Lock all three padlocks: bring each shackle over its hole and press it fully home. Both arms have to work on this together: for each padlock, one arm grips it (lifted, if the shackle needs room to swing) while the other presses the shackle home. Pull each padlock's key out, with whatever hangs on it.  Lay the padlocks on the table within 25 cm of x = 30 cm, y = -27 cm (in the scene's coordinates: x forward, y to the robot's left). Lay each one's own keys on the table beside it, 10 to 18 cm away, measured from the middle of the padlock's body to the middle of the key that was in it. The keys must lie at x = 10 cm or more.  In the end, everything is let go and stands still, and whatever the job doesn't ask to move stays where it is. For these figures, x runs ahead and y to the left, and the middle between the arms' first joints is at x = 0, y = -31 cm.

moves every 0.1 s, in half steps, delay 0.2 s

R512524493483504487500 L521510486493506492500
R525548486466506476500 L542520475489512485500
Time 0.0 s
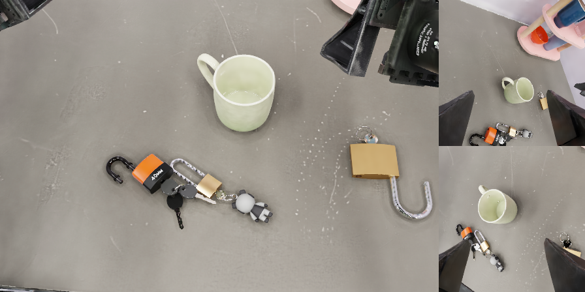C561 R539625356457551575587545520092 L448611367550521584573438472091

R544592477443510456500 L583540450476522470500
R560622472428510441500 L613554430467530458500
R568646465423506433500 L631556421462532451490
R571660457423502431500 L633550422460532449490
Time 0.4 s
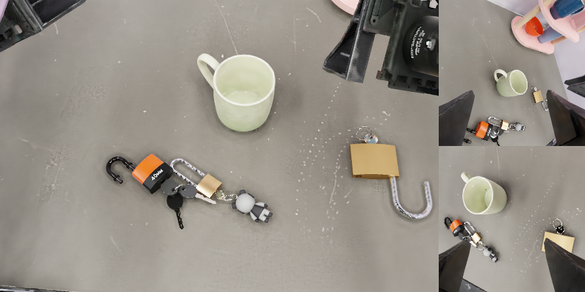C561 R542636355468571563593536507092 L458618361559525576565429474091

R563646455436498442500 L627548429458528449482
R552624464450496451500 L626546433458524451489
R533574482472494468494 L624552437455522455482
R520540493489494481494 L622550439455522457489
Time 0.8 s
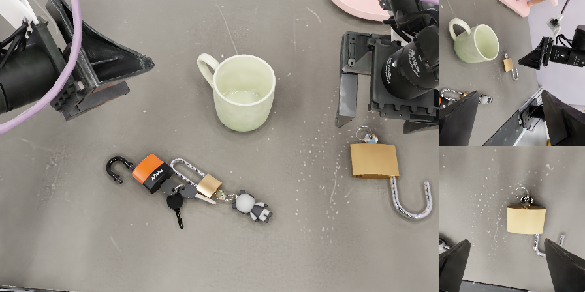C561 R551661349493595530600508496092 L479631346578528556544412484071

R510512497497494488495 L611538450459518459482
R506500500502494494500 L599526459465514462489
R504498498500494494500 L569494479482506467482
R504498498500494496500 L542470495496502470489
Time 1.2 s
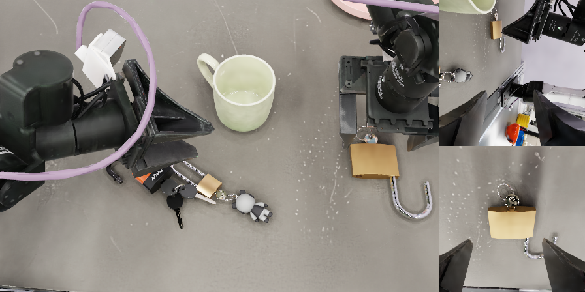C561 R553666349499597524600502496086 L496646335587533535533406507051

R504498498500494496500 L519454507506496475493
R502498498500496496500 L509460507509496481500
L504478502505498490500
L504486498504500494500
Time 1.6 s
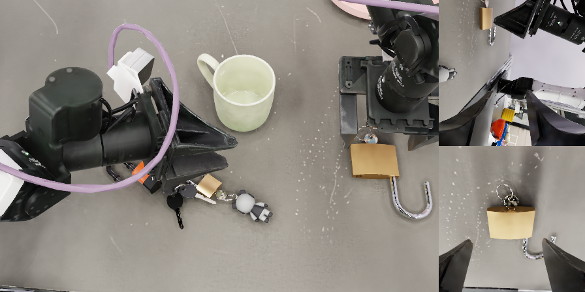C561 R553666349500597524600501497086 L501644334590526534524403510041

L502490498504500494500
L502492498
L502494498
hold
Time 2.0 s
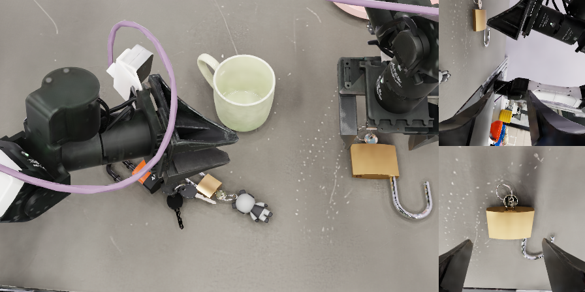C561 R553666349500597525600500498086 L501643334591523535521403509041

hold
hold
L500504500
hold
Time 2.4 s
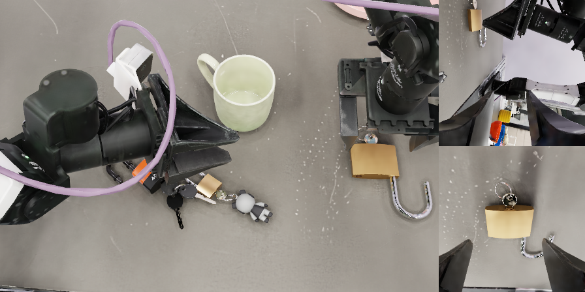C561 R553666348501597524600500498086 L502642334591522535520402508041

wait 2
R500512502
R502524500
R502538500
R504548498
R504550496
R504546498
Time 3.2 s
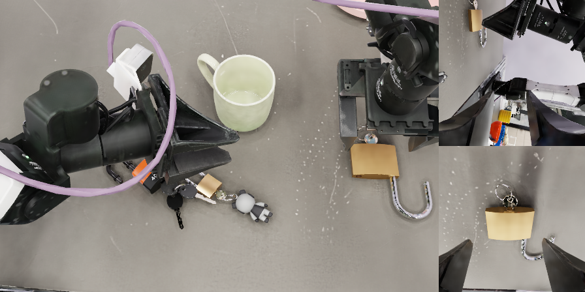C561 R553668348501597524600500498086 L502642334591522535520402509041

R502538502
R502530502
R504530500
R504532498
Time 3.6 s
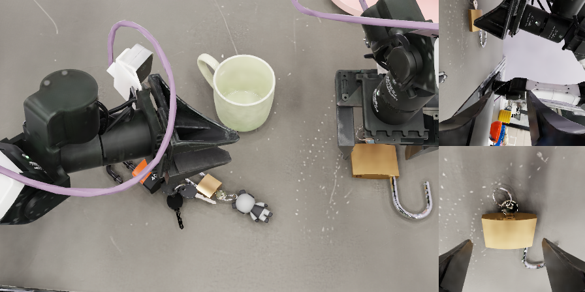C561 R553673348501597524600500498086 L502642334591522535520402509041

R504536496
R506534496
R504526496
R504520496
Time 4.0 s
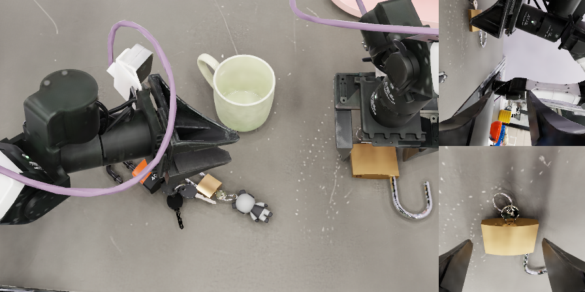C561 R553675348501597524600500498086 L502642334591522535520402509041

R506516496
R506518496
R506518494
R506516494
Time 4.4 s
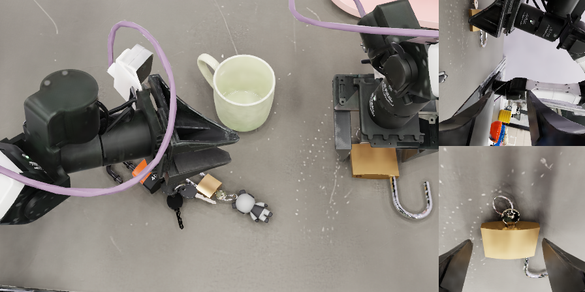C561 R553676348500597525600500499086 L502643334591522535520402509041

R504510498
hold
hold
hold
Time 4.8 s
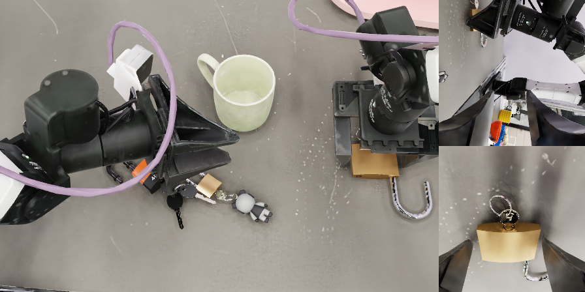C561 R553678348501597524600500499086 L502643334591522535520403509041

hold
hold
R500498498500500500460
R500500498500500500460
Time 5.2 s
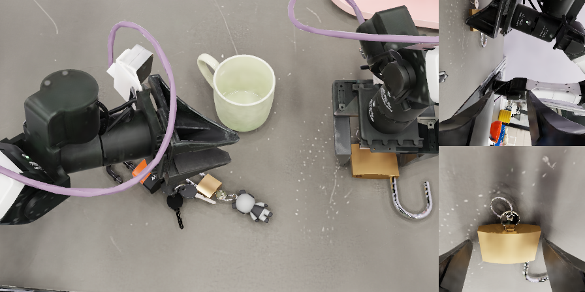C561 R553678348501597525600500499086 L502643334591522535520403509041

R500498498500500500460
R498500498500500500460
R498500498500498502460
R498500498500500502460
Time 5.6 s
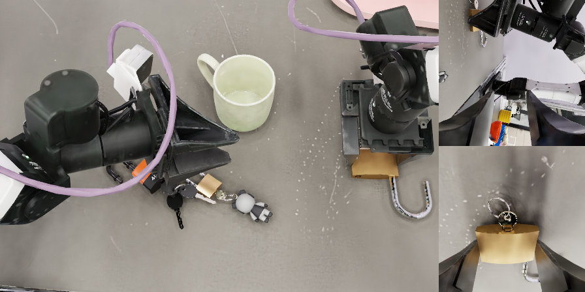C561 R554678348501597525600499499066 L502643334591522535520403509041

hold
R500498498
R500494498
R500488498
R498460498500502500490
R496430498498504502490
R478402504493536509490
R457374517491568515490
R432368529489608519490
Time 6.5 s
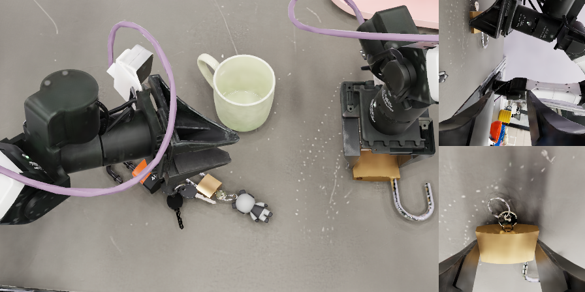C561 R554675346502598520600499498066 L502643334591522535520403509041

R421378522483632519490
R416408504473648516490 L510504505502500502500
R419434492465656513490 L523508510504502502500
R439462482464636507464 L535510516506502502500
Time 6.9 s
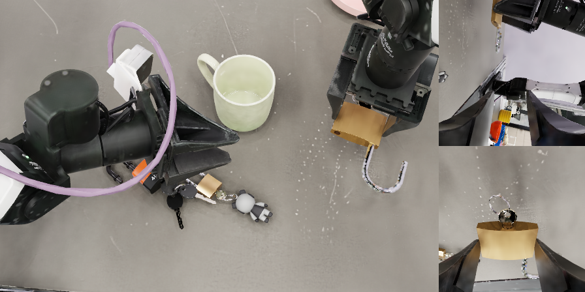C561 R543656355500598520586510449036 L502643334591522535521403509041

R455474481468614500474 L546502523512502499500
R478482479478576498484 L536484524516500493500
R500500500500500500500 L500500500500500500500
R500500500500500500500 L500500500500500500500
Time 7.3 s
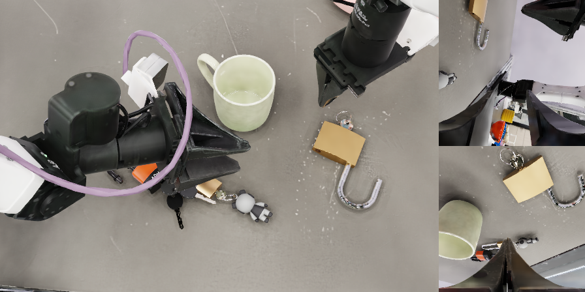C561 R534652355503600506544504410000 L507649335591528532525404511041

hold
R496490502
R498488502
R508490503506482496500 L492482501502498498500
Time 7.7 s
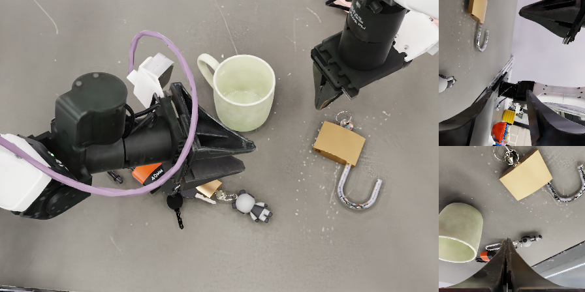C561 R534653354503600505547503412000 L506649335590528532526404512041

R518490503509462489500 L482466501504498494500
R536516503517424479514 L472456500507496491500
R552542500524394468506 L464454501509496489500
R554564500524398466540 L470476498504496494500
R545562513524412472540 L480494499
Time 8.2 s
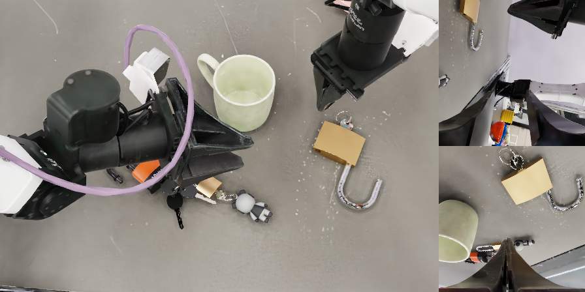C561 R537657354506599509568503426010 L505643334591523534522403508041

R524532528523442482540 L490504497
R510508533521464490540 L492504497
R502490530518482493536 L492502497
R503488520514490495525 L492502497
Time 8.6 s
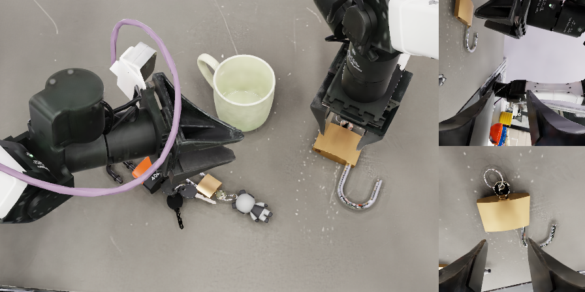C561 R542667352510598516589499454060 L503642335591522536521403508041

R505488512510496493505 L492500497
R505488508508496493500 L496498496
R505486508508498493500 L498494498
R504486506506498496500 L500496498
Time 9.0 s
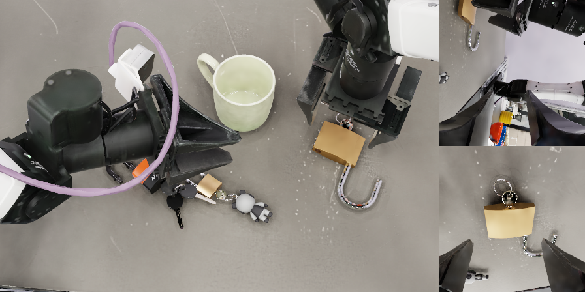C561 R542668354509598519590500457085 L502643334591523535521403509041

R502486506506498496500
R500486504
R498486504
R498490502
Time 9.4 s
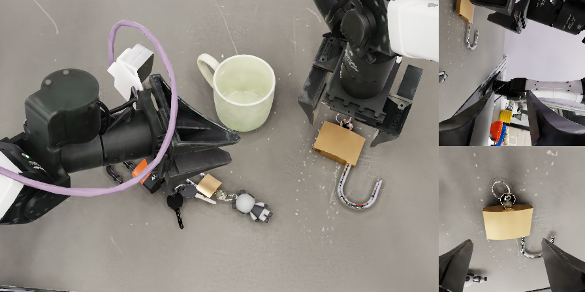C561 R543667354512597521591498458085 L502642334591523535521403508041

R500494502
hold
hold
R500510500
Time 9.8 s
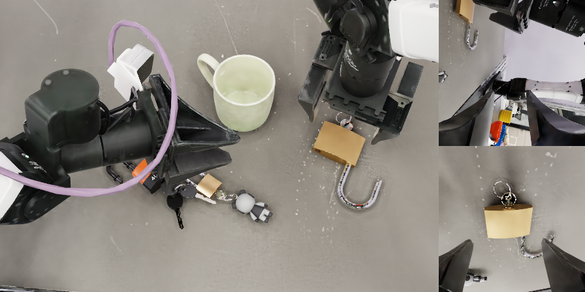C561 R543666355512597523591499458085 L502642334591523535521403509041

R500524500
R500538498498498502500
R500548498
R502556494
R502554494
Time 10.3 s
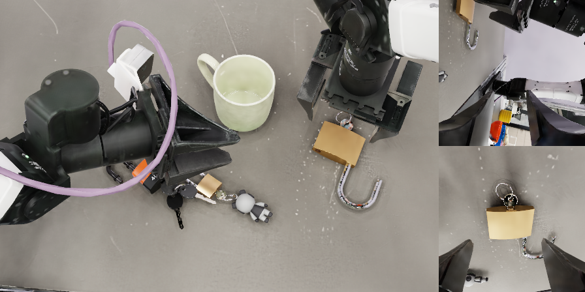C561 R542667355511596524591500458085 L502642334591523535521403509041

R502554496
R502548494494500500500
R502548494492500501500
R503548492492500501500
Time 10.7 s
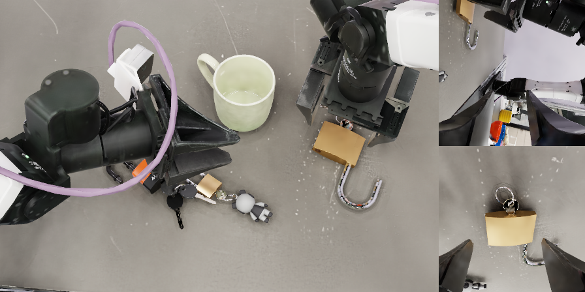C561 R542670355511596525591500459085 L502642334591523535521403509041

R503552490492500501500
R503550488492500501500
R503544490492500501500
R503538490492502501500
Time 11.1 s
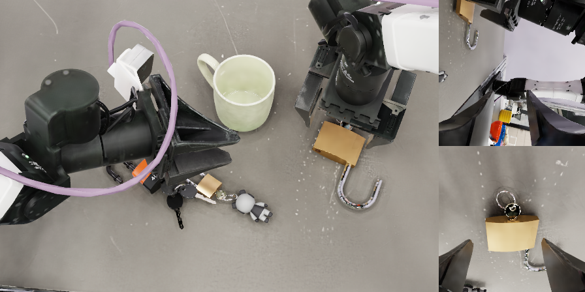C561 R542672356511596525591500459085 L502642334591523535521403509041

R503534490492502501500
R503534490492502501500
R505534490492502501500
R503530488492502501500
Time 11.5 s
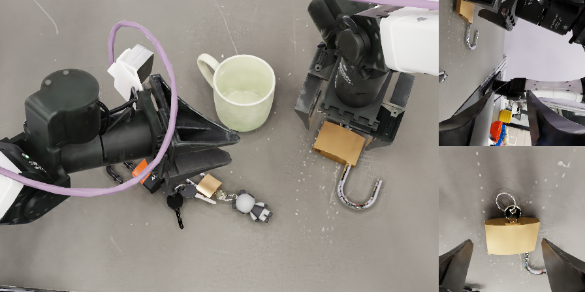C561 R542673356511596525591500459085 L502642334591523535521403509041

R501518490
R498504496
hold
hold
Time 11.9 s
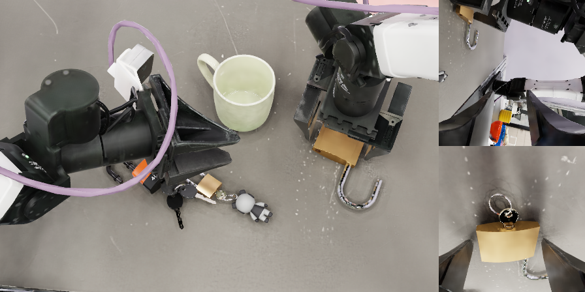C561 R542677354511597522591499460085 L502642334591523535521403509041

hold
hold
hold
R502498500500500500460
R500498500500500500460
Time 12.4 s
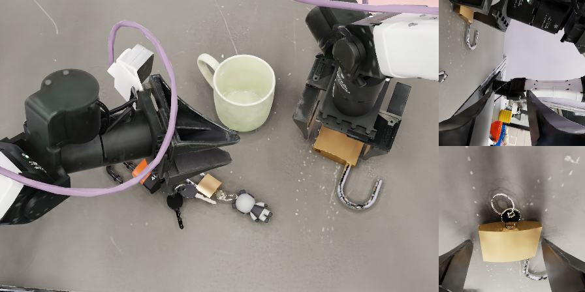C561 R542677354510597522591499460085 L502642334591523535521403509041

R500498500500500500460
R498498502502500500460
R500498502502500500460
R500498502502500500460
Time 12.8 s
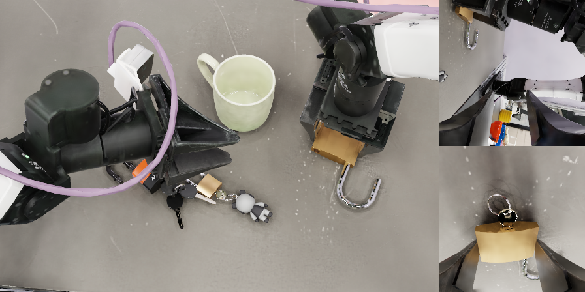C561 R542677354510597521591499459067 L502642334591523535521403509041

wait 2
R500492502
R500488502
R498458502500502500490
R498428502500506502490
R486390501495536508490
R472356504493566519490
R456348501488602525490 L517506507508502501500
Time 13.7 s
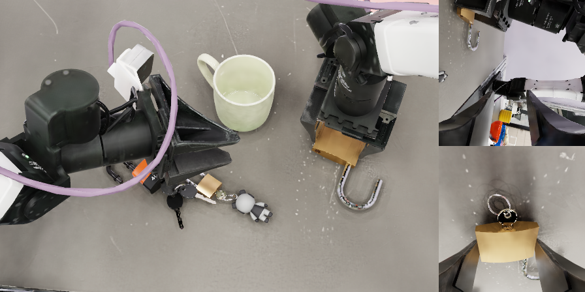C561 R542672354512598518588498453067 L502642334591523535521403509041

R451360487480626527490 L531514514516504503500
R462398471473614522490 L543518519522506504500
R473432462471596516490 L550512523528506504500
R487464465474562508490 L541488519528506498500
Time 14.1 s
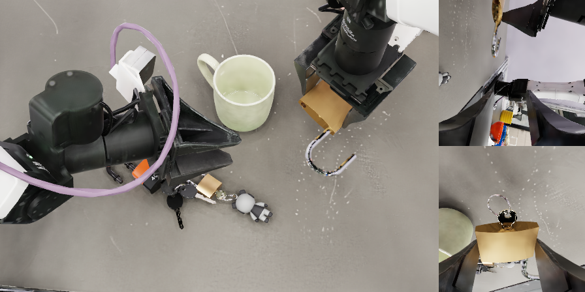C561 R535655358506599513559507420067 L503647335590526534524403509041

R492476472482538503490 L529474516526504494500
R493482484488520503490 L519474513520502495500
R493484490492510503490 L515480509516502497500
R492484495494506504490 L515482509512502497500
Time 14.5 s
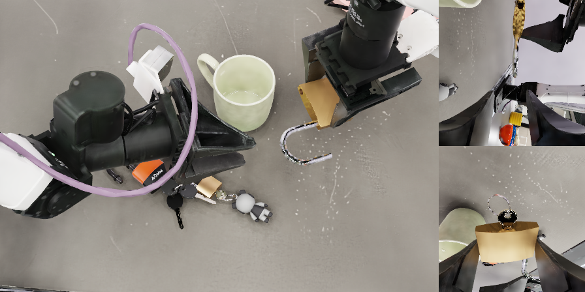C561 R535652354507600503537501407067 L507648336591524534525403502041

R492484495494504504490 L515482507512502497500
R492488497496502504490 L513486507510502497500
R496494494 L508494503506502500500
R500500494
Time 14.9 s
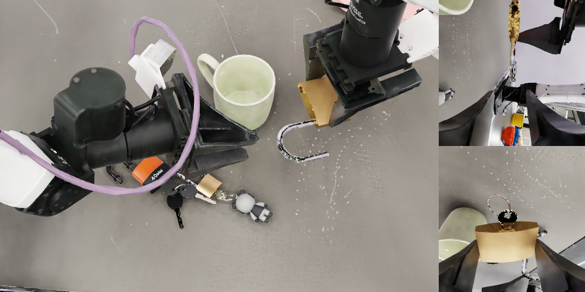C561 R534650354506600502534500406067 L508646337591521535524403497041

R500500496
hold
hold
hold
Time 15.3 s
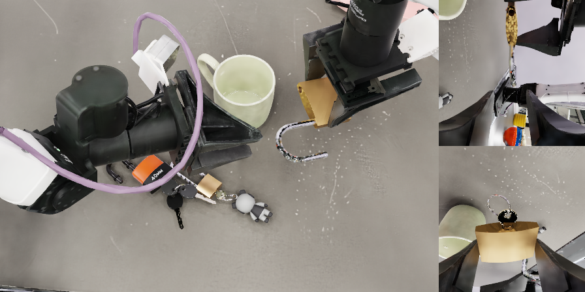C561 R534650353505600500534498406067 L508645337591521535524403495041

hold
L510502497
L518504497
L536506497496500500500
L546508499494500500500
L556508504
L561508508
